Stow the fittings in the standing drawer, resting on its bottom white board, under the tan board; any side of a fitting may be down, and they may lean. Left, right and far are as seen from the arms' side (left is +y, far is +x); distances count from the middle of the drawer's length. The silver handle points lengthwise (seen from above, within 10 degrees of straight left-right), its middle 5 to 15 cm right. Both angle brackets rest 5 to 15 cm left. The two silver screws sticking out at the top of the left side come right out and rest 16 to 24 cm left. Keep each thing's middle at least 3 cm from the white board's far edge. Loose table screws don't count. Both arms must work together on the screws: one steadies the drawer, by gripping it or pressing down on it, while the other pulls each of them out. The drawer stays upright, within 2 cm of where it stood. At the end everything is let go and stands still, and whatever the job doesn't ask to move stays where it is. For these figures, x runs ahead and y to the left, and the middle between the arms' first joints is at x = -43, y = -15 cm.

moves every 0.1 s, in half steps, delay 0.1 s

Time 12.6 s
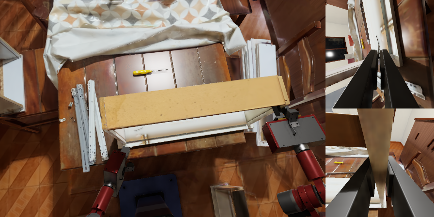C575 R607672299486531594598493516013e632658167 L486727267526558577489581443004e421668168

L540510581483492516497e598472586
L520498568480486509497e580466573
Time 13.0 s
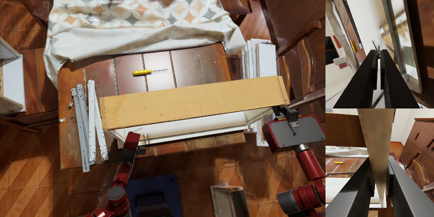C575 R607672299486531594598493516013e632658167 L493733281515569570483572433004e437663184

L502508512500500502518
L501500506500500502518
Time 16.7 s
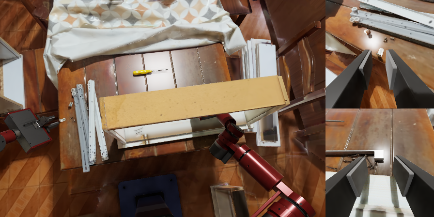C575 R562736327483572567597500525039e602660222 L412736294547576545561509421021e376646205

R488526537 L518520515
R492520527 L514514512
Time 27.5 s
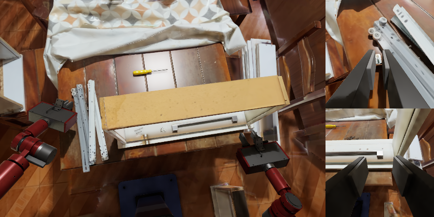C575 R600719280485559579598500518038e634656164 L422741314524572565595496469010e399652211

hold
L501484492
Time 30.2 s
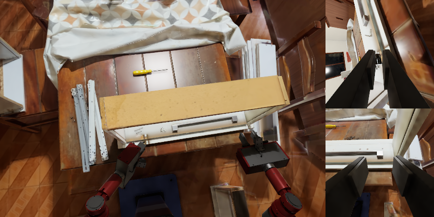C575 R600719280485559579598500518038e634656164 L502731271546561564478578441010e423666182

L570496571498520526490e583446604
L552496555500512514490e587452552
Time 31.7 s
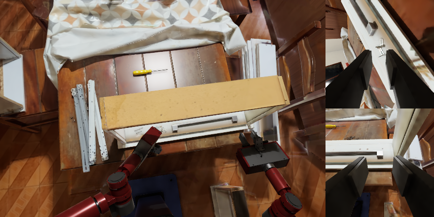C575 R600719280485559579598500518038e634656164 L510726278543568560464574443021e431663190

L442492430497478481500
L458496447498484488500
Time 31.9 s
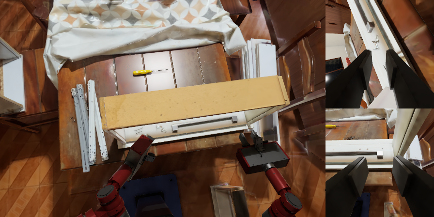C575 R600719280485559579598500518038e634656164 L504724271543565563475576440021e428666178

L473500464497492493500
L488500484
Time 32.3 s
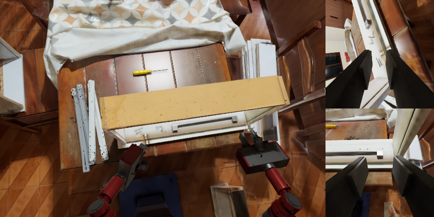C575 R600719280485559579598500518038e634656164 L500724267542564564479575438021e426668171

hold
hold
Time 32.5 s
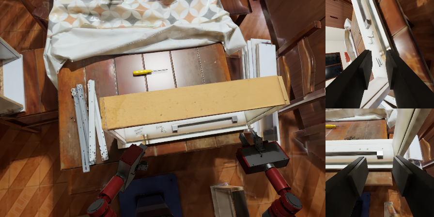C575 R600719280485559579598500518038e634656164 L500724267542564564479575438021e427667170

hold
hold
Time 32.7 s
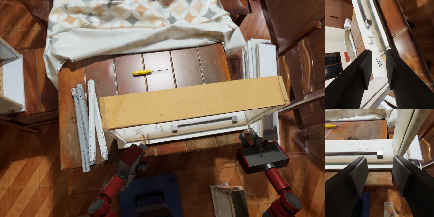C575 R600719280485559579598500518038e634656164 L500724267542564564479575438021e427667170

hold
hold
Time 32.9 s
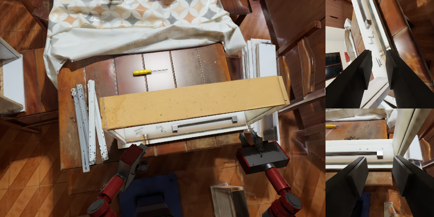C575 R600719280485559579598500518038e634656164 L500724267542564564479575438021e427667170

hold
hold
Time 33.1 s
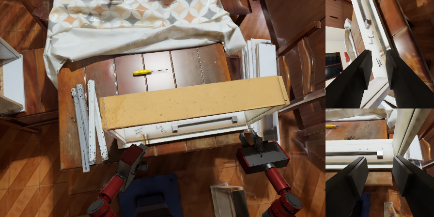C575 R600719280485559579598500518038e634656164 L500724267542564564479575438021e427667170

hold
hold
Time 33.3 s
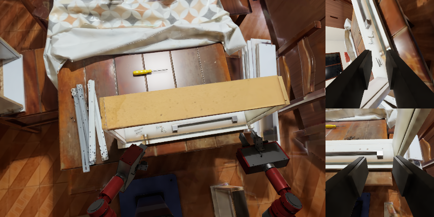C575 R600719280485559579598500518038e634656164 L500724267542564564479575438021e427667170

hold
hold
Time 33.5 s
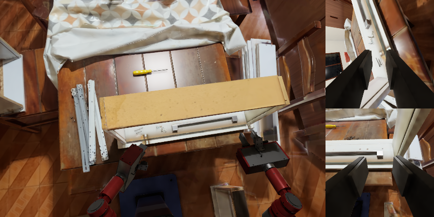C575 R600719280485559579598500518038e634656164 L500724267542564564479575438021e427667170

hold
hold
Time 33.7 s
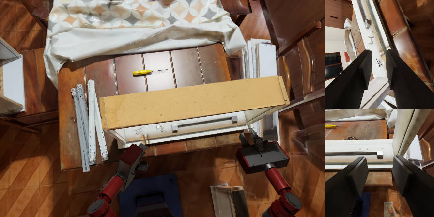C575 R600719280485559579598500518038e634656164 L500724267542564564479575438021e427667170

hold
hold
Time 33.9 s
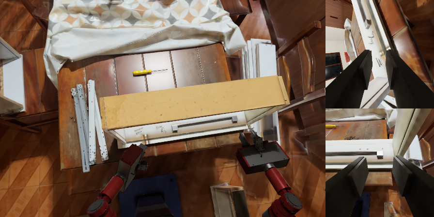C575 R600719280485559579598500518038e634656164 L500724267542564564479575438021e427667170

done
